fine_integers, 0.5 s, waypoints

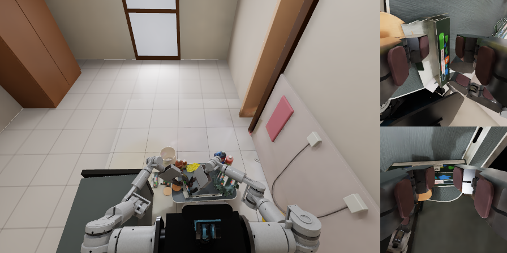R 459 14 56, -15 42 -89, -96 -29 2, 43. L 523 66 50, -7 -60 -80, 21 -79 57, 57. Camera -86 66 1549, 65 -3 -76, -3 -100 2
45913,1448,5574,-22687,16872,5555,4270,52276,6588,4970,24946,2355,-1691,5669

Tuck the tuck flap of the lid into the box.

45919,1442,5476,-22749,16751,5585,4225,52367,6283,4607,24956,2229,-1658,5590
